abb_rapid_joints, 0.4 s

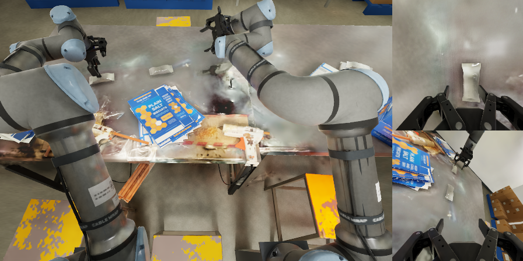R joints -78 -147 -49 -38 132 -93, 899 -62 181, 28 74 -61, 77 21 61, 88. L joints -70 -142 -56 -61 89 98, 851 464 56, 18 4 -98, -96 -20 -18, 76. Camera 77 -4 744, 51 -2 -86, -2 -100 1
T_ROB_R: MoveAbsJ [-77.8,-147.0,-49.1,-38.4,131.5,-93.4], vmax, fine, tool0;
T_ROB_R: g_MoveTo 87.6;
T_ROB_L: MoveAbsJ [-70.4,-141.9,-56.2,-61.2,88.6,97.6], vmax, fine, tool0;
T_ROB_L: g_MoveTo 75.7;

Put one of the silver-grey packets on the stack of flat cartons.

T_ROB_L: MoveAbsJ [-70.0,-139.4,-63.2,-56.4,88.4,98.1], vmax, fine, tool0;
T_ROB_L: g_MoveTo 75.6;
